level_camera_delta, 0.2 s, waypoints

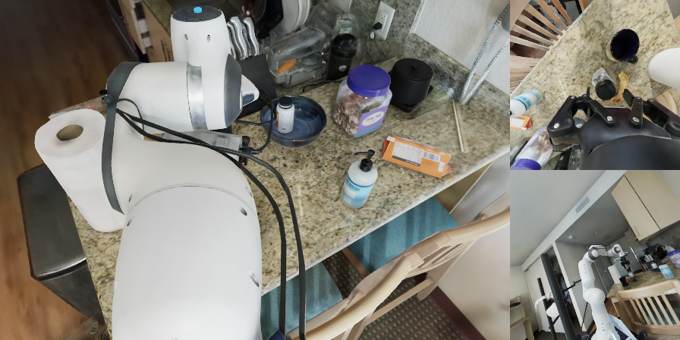R -81 605 468, 0 100 -3, -97 1 22, 76. Camera 788, 0 79 61, 100 0 0

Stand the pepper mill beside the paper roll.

R501513502503500500501
